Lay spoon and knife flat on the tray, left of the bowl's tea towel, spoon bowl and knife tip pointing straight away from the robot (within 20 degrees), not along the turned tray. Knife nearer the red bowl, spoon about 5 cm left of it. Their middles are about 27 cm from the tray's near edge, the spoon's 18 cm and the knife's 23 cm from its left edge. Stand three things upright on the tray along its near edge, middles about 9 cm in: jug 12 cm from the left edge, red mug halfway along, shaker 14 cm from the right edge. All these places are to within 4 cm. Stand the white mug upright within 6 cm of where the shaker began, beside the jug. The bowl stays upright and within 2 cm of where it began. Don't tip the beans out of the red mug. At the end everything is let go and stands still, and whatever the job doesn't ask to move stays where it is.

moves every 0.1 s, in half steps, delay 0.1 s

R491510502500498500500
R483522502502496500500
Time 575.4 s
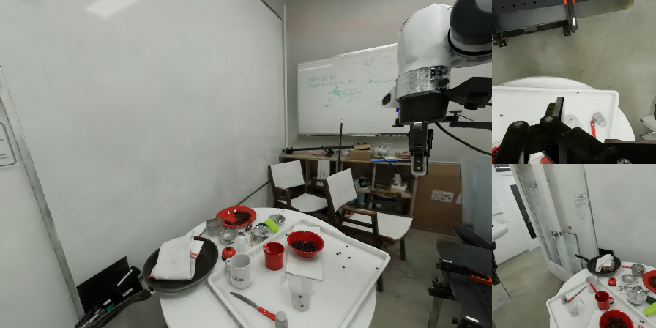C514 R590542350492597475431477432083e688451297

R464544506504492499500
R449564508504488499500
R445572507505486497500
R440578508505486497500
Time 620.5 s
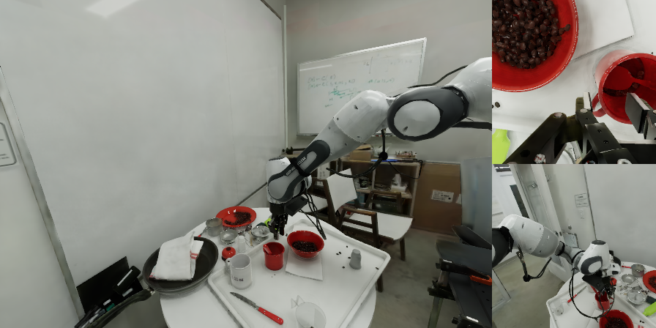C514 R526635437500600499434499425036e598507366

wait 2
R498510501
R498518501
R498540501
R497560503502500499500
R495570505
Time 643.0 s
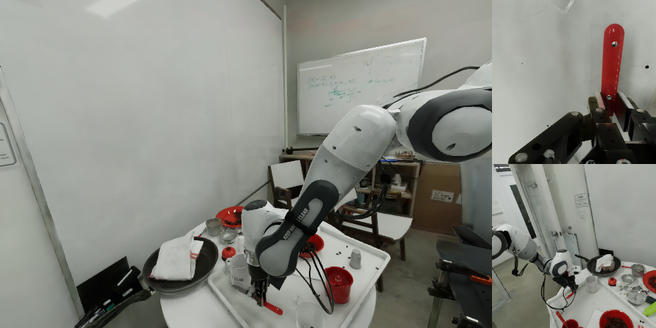C514 R502653377501600500442500418013e583510342

hold
R500488500
R500478500
R500448500
R502420499
R507382496
R519356490
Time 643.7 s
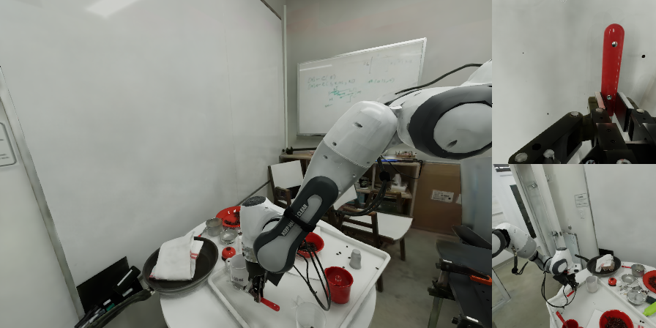C514 R499647379498600501442500418013e583506341

R548358495497498495490
R574370501497498495490
R601412516497496495490
R617450528496496493490
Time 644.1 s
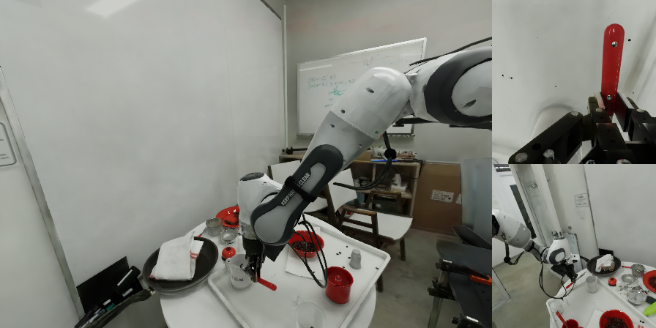C514 R501629382498600502443500418013e587495341

R623476535495494495490
R611498545497494497490
R597508550498494500490
R586512553
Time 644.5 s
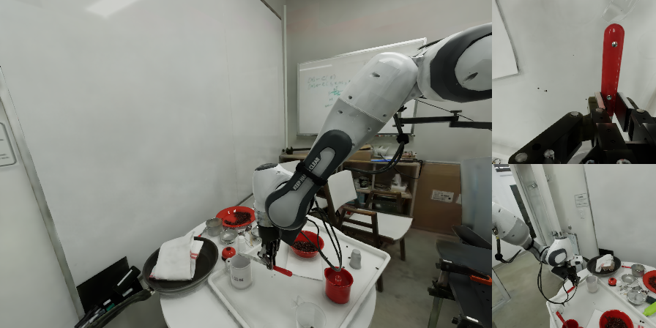C514 R515629391501600501444501417013e592488344

R562504533
R551512537
R542522541498494501490
R541534553497494503490
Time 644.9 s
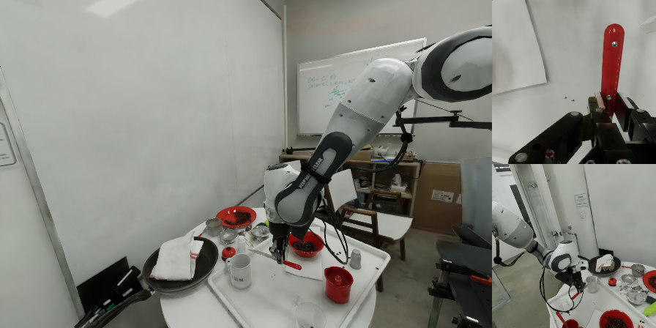C514 R523632399501600501445502416013e594489349

R532532540497494503490
R518550535
R506566526499496504490
R497574522499496504490
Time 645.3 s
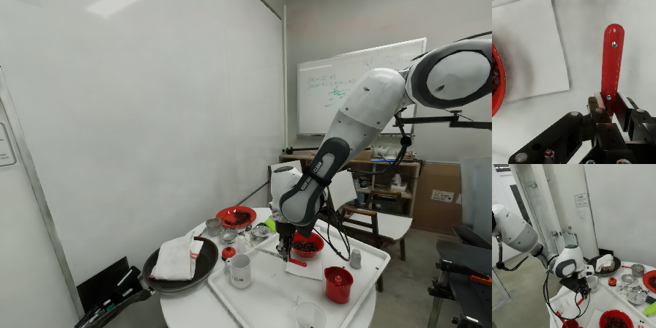C514 R529638406502600501447502415013e594493353

R492584515
R490584508
R489576504
R487564503497498505490
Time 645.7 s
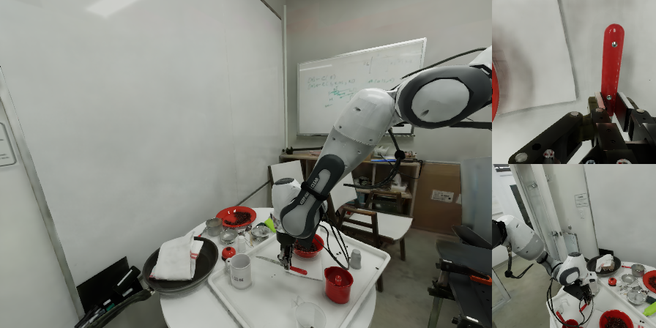C514 R530650407502600501448502415013e592501356

R487550503497498505490
R487538503497500505490
R487528503497500505490
R487524501
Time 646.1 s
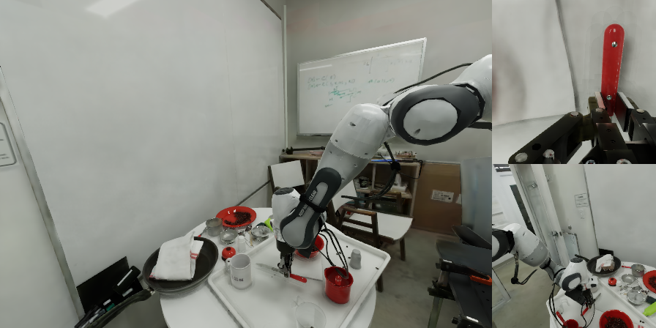C514 R530657408502600501448502415013e591508357

R490522500
R490520498
R492516498
R492514498
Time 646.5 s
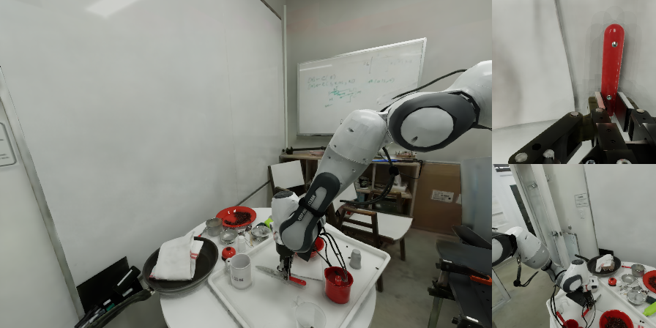C514 R529660408502600501448502414013e590511358

R492512498
R492508498
R492508498
R492504498
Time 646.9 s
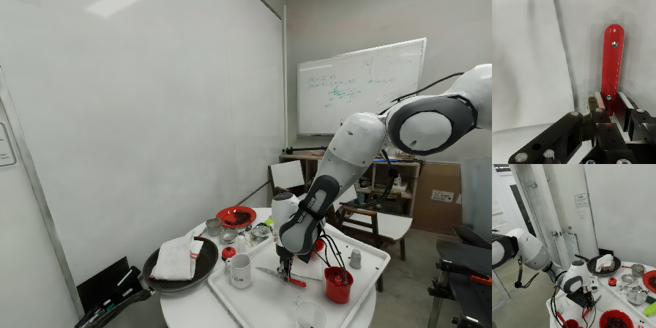C514 R529661408502600501448502414013e590512358

R492504498
R495502497497500505514
R495502497497500505514
R495502497497500505513
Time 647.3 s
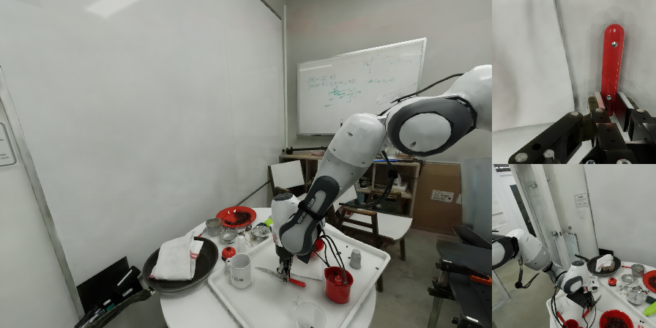C514 R529661408502600501448502414021e590512358

R495502497497500505506
R497502497
hold
hold
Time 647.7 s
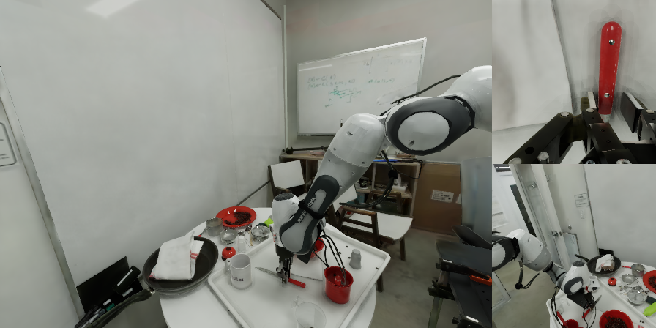C514 R528662408500600500448500415027e591513359

hold
hold
hold
hold
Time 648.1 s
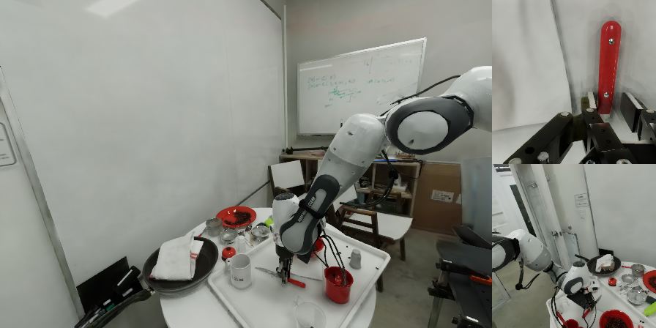C514 R528662408499600499448499414027e591513360

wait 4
R502486499
R502474499
R493438503505500503511
R485402503506500508511
R461376507509500513508
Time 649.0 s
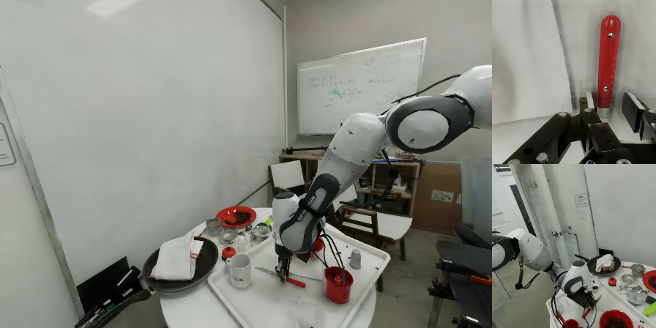C514 R525658409497600502448500414038e592510359

R445362507509500513500
R423370511509500514500
R410384514509502514500
R412412514507504512500
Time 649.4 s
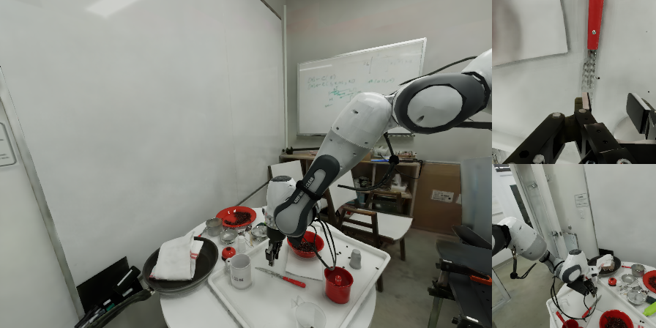C514 R513640412488599507450500413038e592502357

R412436516507506512500
R420456516506506510500
R439472514503506505500
R447484516503506503500
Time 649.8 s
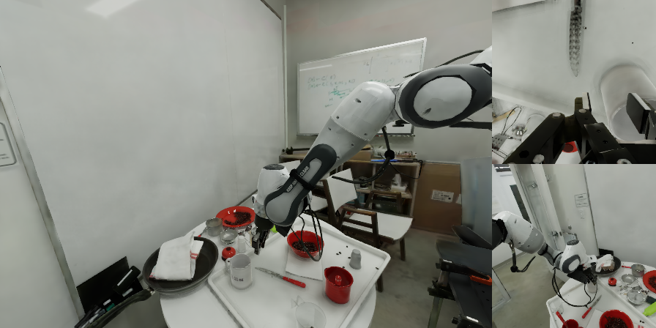C514 R501630414480597511451500413038e592500355

R451492517501506502500
R455496516501506502500
R460498513502506500500
R465498510
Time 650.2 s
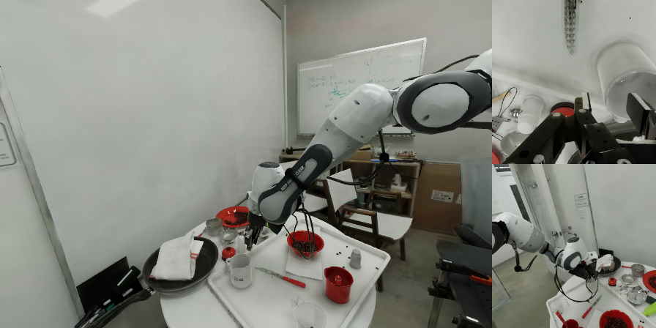C514 R495628416477596513450500413038e590503355

R471498508
R477504509500506498500
R482508508
R482514508
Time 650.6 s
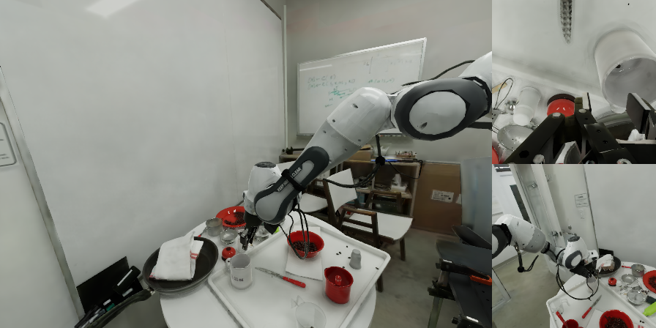C514 R491628417476596514450500413038e590506355

R484514506500506498500
R486512505
R491510504
R491506504
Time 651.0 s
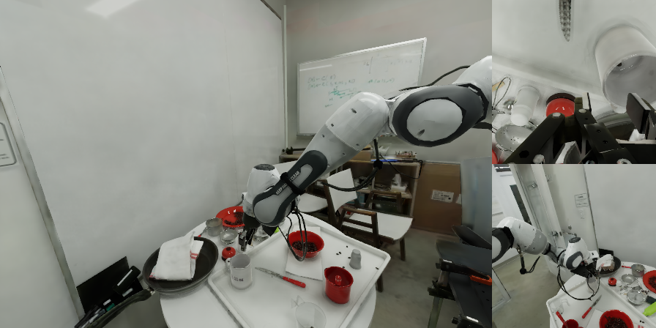C514 R490630417475596514450500413038e589508355

R493502503
R493500503
R495500503
R495500503
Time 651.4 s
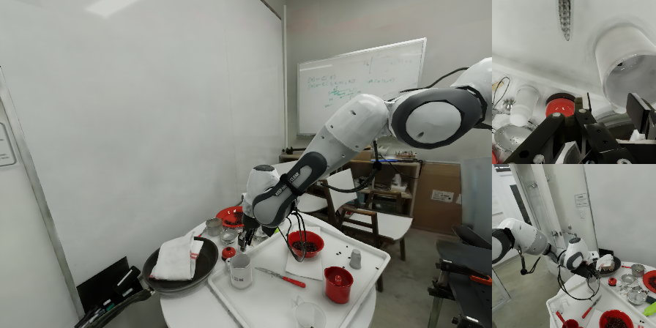C514 R490631418475596514450500414038e589509355

hold
hold
hold
hold
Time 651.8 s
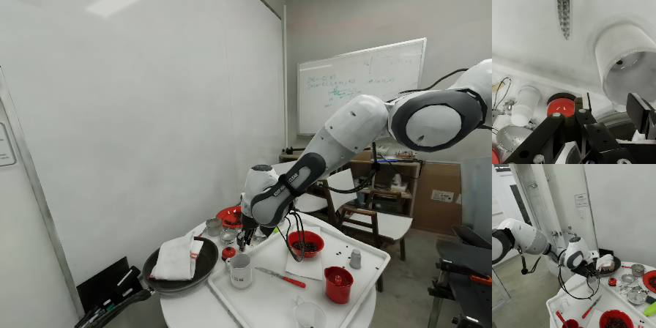C514 R489631418477596514448500415038e588510354

hold
hold
hold
hold
